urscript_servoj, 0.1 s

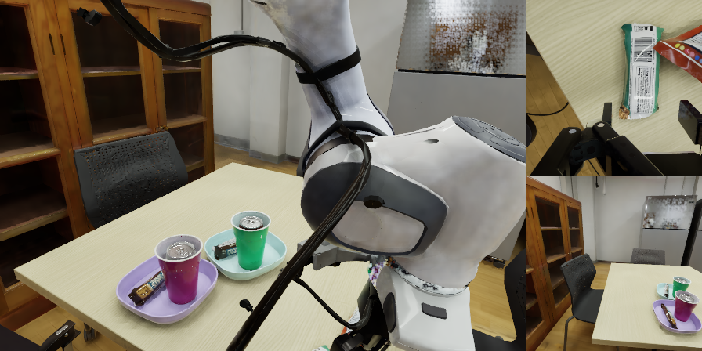R joints -39 20 -10 -137 33 150 44, 321 -344 91, 13 19 -97, 83 -56 0, 64. Camera -14 -329 481, 87 34 -36, 38 -93 2
servoj([-0.6843, 0.3515, -0.1769, -2.3977, 0.5685, 2.6188, 0.7712])
rq_move(68)

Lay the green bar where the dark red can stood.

servoj([-0.6993, 0.4026, -0.1574, -2.3601, 0.6055, 2.6235, 0.7548])
rq_move(67)
